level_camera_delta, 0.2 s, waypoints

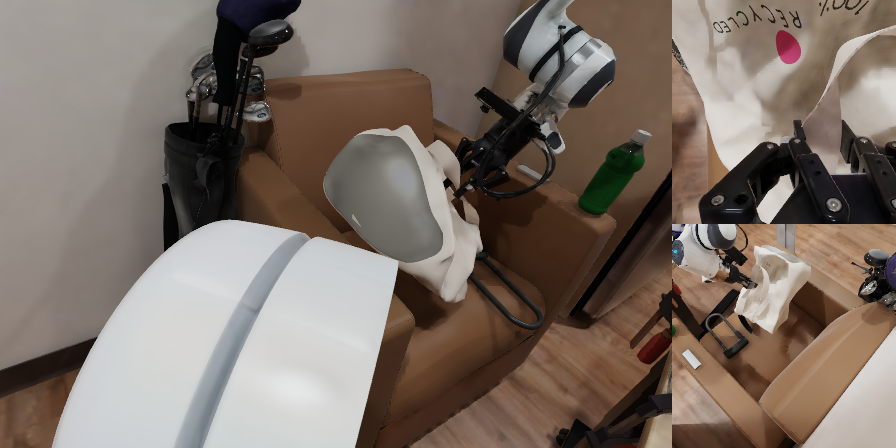R 283 394 677, -60 78 -18, -42 -11 90, 33. Camera 482, 6 60 80, 100 -9 0

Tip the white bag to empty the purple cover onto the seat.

R522511537488497497467
